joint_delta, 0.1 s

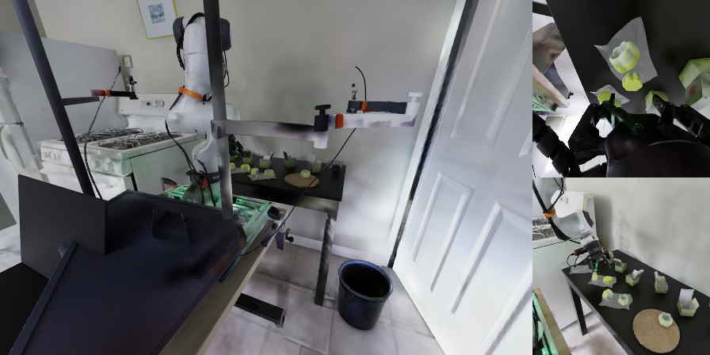R joints 29 14 -2 -139 -45 130 144, 425 98 80, 8 -56 -82, 99 16 -1, 80. Camera -618 -512 446, 85 37 -38, 40 -92 0

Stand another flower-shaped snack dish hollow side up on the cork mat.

R498557478503443560535499
